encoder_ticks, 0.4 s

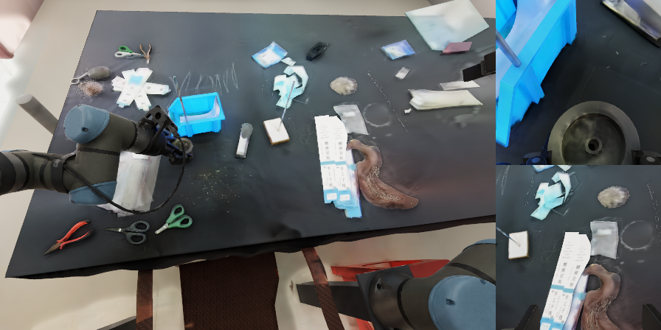R joints -73 -53 -111 -78 84 15, 369 -507 428, 48 1 -88, 1 -100 -1, 88. L joints -104 -117 -121 -8 68 41, 523 79 43, 28 -48 -83, -87 -50 0, 58. Camera 124 -17 656, 45 -15 -88, -17 -98 8
1221,1440,780,1155,3002,2215,88,867,719,677,1952,2818,2516,58

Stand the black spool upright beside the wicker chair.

1221,1440,780,1155,3002,2215,88,867,757,681,1914,2819,2516,46
